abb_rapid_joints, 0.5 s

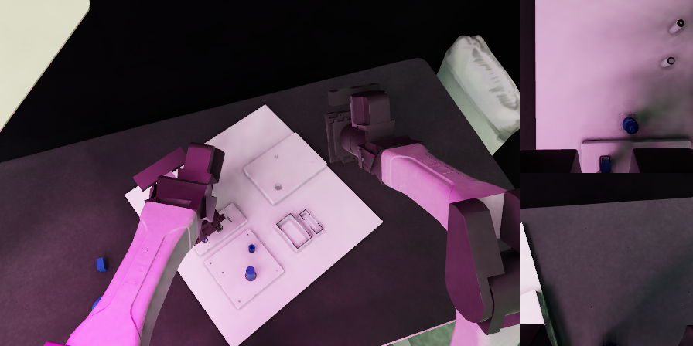R joints -6 120 80 -5 -1 0, 518 -300 24, 71 -6 -70, -9 -100 -1, 37. L joints -29 127 106 -54 -16 -47, 413 35 44, 36 11 -93, 34 -94 2, 7. Camera 144 8 757, 45 -15 -88, -31 -95 0
T_ROB_R: MoveAbsJ [-5.8,119.8,79.9,-4.7,-0.5,0.0], vmax, fine, tool0;
T_ROB_R: g_MoveTo 36.7;
T_ROB_L: MoveAbsJ [-29.3,126.9,106.0,-53.6,-16.2,-47.4], vmax, fine, tool0;
T_ROB_L: g_MoveTo 7.0;

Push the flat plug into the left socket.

T_ROB_R: g_MoveTo 36.0;
T_ROB_L: MoveAbsJ [-29.2,127.4,105.6,-53.2,-16.4,-47.5], vmax, fine, tool0;
T_ROB_L: g_MoveTo 0.0;
